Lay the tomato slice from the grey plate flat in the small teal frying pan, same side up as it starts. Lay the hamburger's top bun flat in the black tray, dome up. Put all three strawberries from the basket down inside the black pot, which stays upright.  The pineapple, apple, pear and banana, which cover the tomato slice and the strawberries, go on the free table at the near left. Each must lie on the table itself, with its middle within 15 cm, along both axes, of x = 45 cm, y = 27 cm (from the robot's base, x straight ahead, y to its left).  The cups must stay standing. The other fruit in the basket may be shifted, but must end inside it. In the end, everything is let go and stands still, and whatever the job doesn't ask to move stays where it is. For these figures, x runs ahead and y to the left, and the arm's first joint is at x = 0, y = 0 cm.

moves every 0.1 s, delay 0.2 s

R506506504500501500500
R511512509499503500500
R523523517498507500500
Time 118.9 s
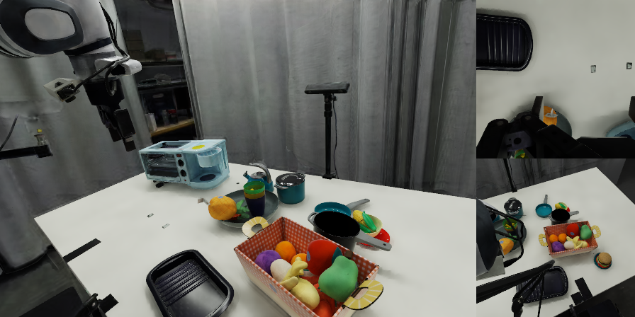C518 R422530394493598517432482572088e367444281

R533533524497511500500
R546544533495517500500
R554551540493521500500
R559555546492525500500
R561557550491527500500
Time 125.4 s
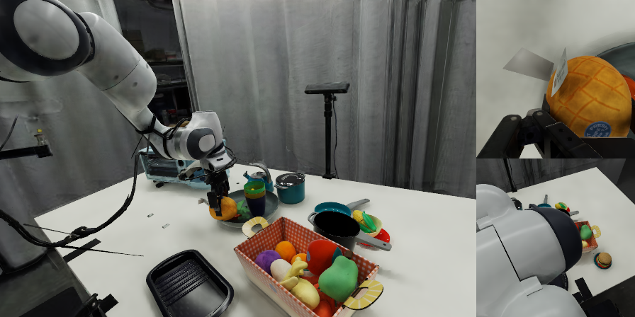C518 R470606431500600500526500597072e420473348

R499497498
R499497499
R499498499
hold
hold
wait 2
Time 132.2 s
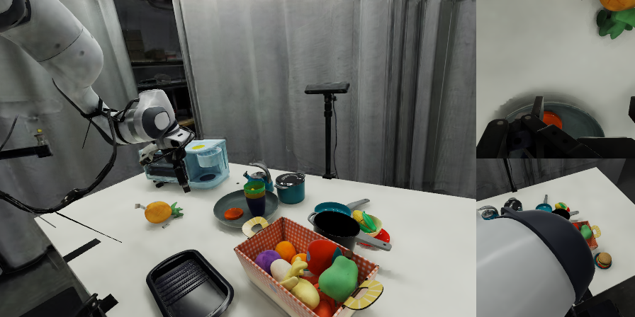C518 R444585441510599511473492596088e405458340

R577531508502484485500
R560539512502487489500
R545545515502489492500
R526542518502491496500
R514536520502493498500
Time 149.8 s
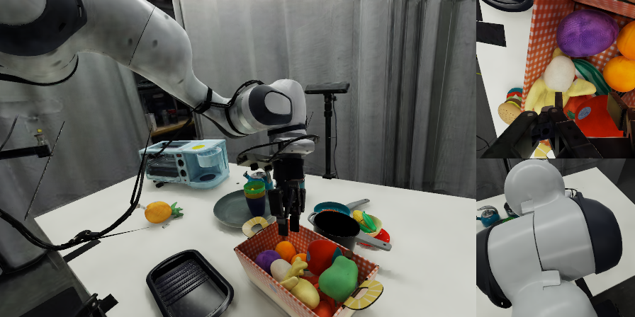C518 R515586361485589458559542569051e430473339

R486494493499504499500
R488492494499504499500
R488492494499504498500
R488492493499503499500
R489494494
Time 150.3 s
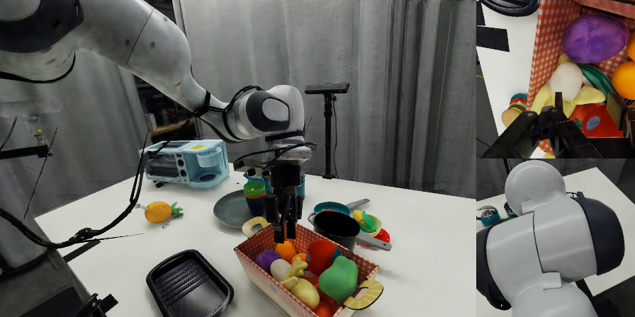C518 R513588360484589458560543568051e429471339

R492496495
R496498496
R499500497
R502502498
R503502499
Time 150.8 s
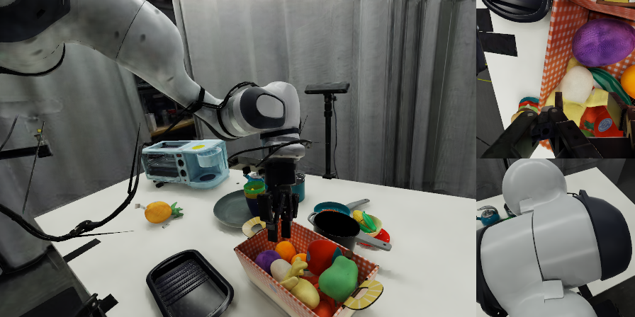C518 R510586358483589458562543566051e427468338

R503501500
R503501500
R503501500
R503501500
R503501500
R503501500
R503501500
R503501501
R502501501
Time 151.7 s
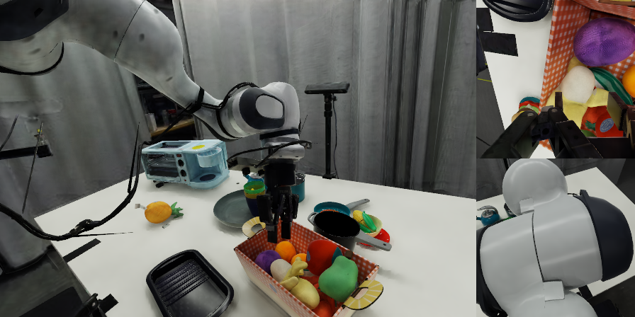C518 R509586358483589458562543566051e427468337

R502501501
R502500502
R502500501
hold
hold
hold
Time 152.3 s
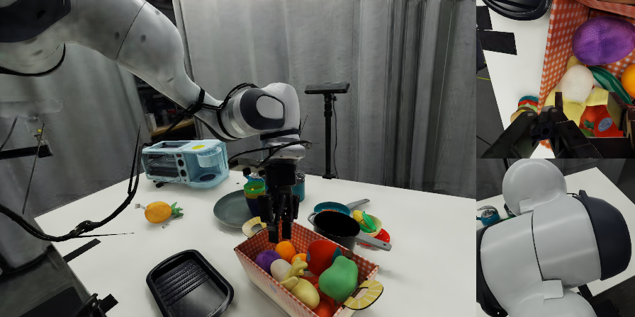C518 R510587358484589458562543566051e427469338

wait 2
R498507496
R497515493
R496524489500499500500
R495531485
R494532483
R493529483
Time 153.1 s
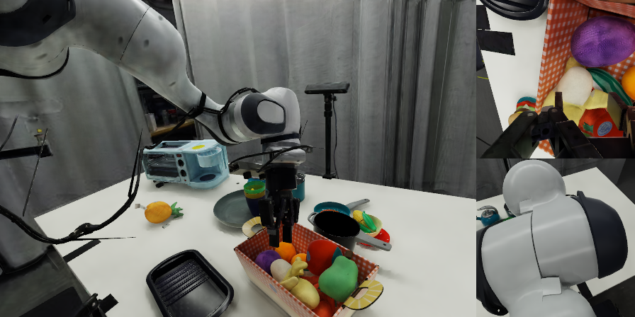C518 R510590357484589457561543566051e428470339

R494524485
R494520487
R495513490
R496508492
R497504494
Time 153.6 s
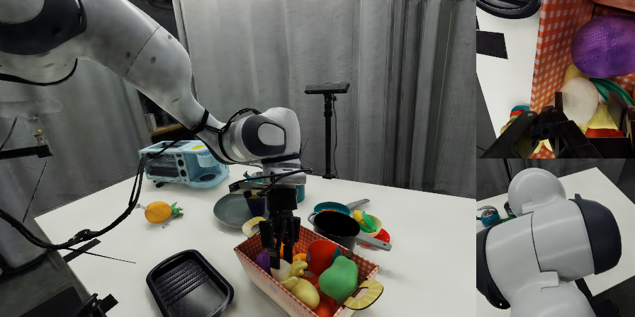C518 R509600353484589456561544566051e430472340

R497503494
R497502495
R497502495
R497502495
R497502495
R497501495
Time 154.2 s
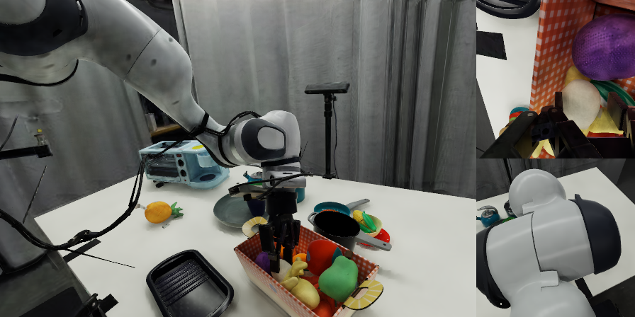C518 R508601353484589456561544566051e430473340

R497499496
R497498498
R498497499
R498496501
R499497501
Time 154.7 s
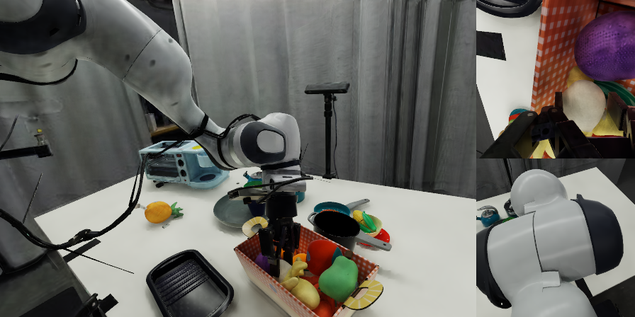C518 R508602351484589457562543566051e430472339

R500498502
R500499501
hold
hold
R500500501500499501460
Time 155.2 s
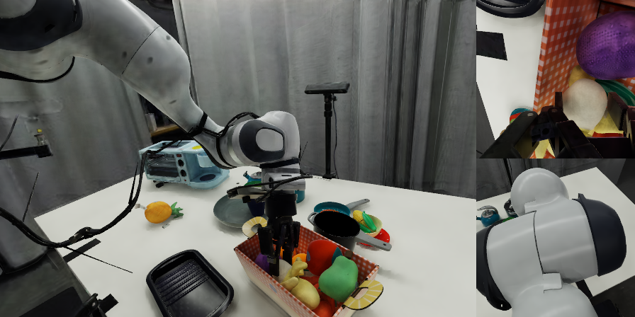C518 R508601351485589458562542567051e430471339

R500500502500500500460
R500500502500500500460
R500500502500500500461
R500500502500500500464
R500500502500500500464
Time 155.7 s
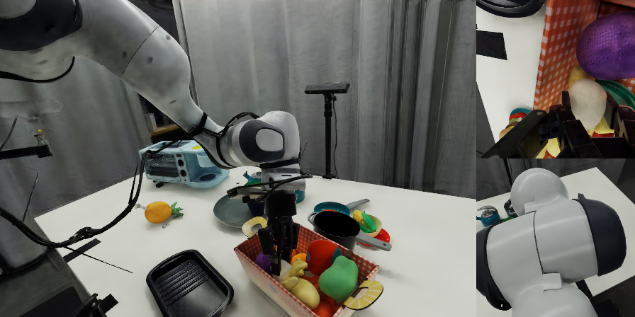C518 R508601351485589458561542567037e429471339

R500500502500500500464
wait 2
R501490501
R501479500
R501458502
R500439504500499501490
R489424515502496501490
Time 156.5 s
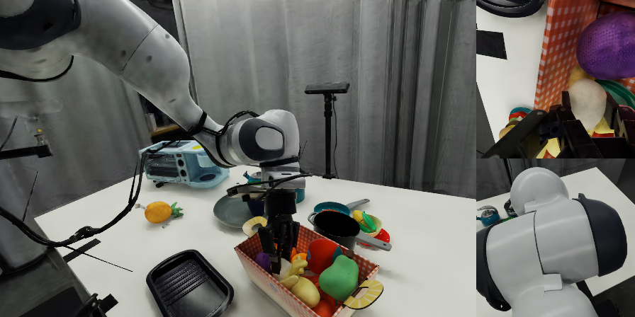C518 R508600352485589458561542567037e428470338

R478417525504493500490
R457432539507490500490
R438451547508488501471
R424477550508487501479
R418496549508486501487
